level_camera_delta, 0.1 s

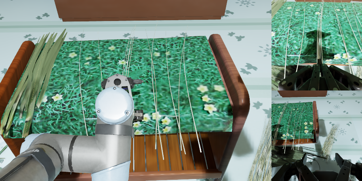R 323 418 375, 2 88 48, 100 1 -5, 88. L -70 636 531, -3 82 57, 100 1 5, 2. Camera 662, -3 70 72, 100 5 0

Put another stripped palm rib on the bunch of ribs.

R500500500500500500501 L502496496500500500516
